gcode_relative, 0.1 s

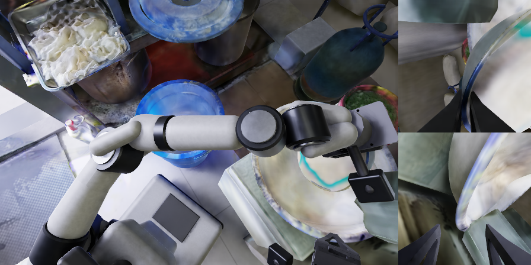R 300 -332 849, 66 -17 -73, 70 48 52, 48. L 490 -242 961, 51 -60 -61, -42 45 -79, 8. Camera 216 -51 1324, 26 19 -95, 58 -81 0

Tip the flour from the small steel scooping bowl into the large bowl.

T1 G91 G1 X0.0 Y0.0 Z0.0 A0.0 B0.0 C0.0 S50.3
T2 G91 G1 X4.6 Y-0.3 Z0.5 A-2.3 B-1.7 C2.4 S0.0
